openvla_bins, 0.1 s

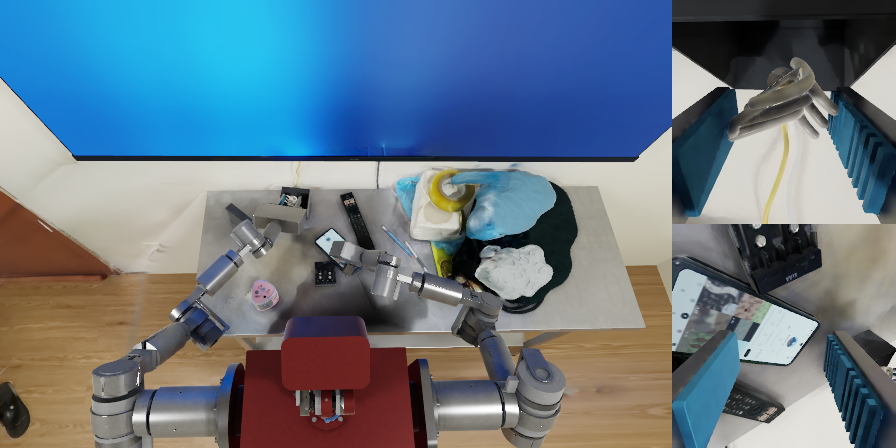R 16 96 1292, -39 3 92, -86 -37 -35, 44. L -147 -79 1393, 18 -50 85, -98 -15 12, 44. Camera 1311, 1 -44 -90

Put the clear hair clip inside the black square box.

128 128 128 128 128 128 154 128 128 131 128 128 128 143
